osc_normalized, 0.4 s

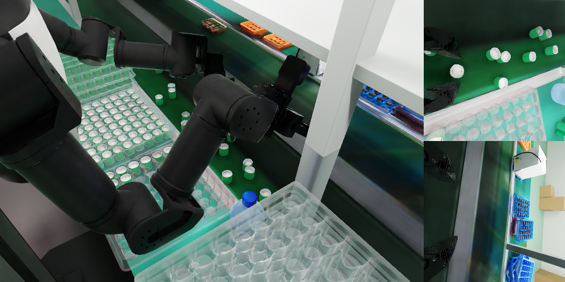R 594 -228 219, 80 11 -59, 15 -99 1, 92. L 497 -10 49, -12 -48 -87, -97 26 0, 44. Camera 51 -633 756, 39 62 -68, 84 -54 -1

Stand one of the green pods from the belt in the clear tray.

[0.000, 0.000, 0.000, 0.000, 0.000, 0.000, -1.00, -0.002, 0.006, -0.136, 0.000, 0.000, 0.000, 0.59]
